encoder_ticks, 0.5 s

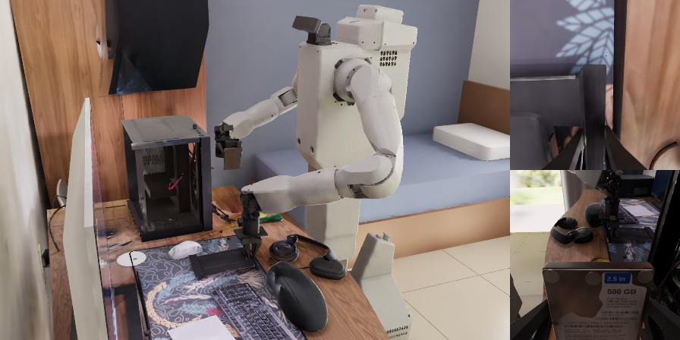R joints 25 -60 1 111 -44 10 66, 363 -244 208, 7 98 -18, 100 -7 0, 70. L joints 39 58 -72 -102 -16 39 65, 461 260 14, 0 0 -100, -100 7 0, 17. Camera 976 1695 883, -33 -88 -34, -94 35 0
2328,1362,2058,3307,1547,2163,2794,70,2491,2709,1230,885,1868,2492,2784,17

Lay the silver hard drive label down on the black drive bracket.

2237,1429,2165,3338,1599,2122,2738,29,2499,2723,1244,860,1882,2491,2797,36
